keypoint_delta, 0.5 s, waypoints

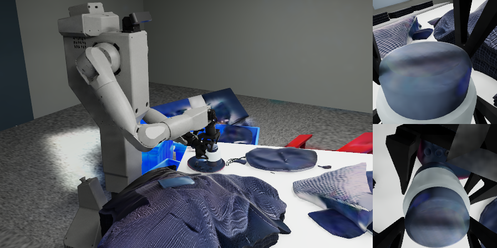R 148 805 1833, 14 98 16, 48 -21 85, 67. L 149 860 1846, 65 15 -75, -76 20 -62, 83. Camera 994, 0 34 94, 100 0 0

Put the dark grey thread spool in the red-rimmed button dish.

R501493498561490505438508497 L501499500509497507492501494
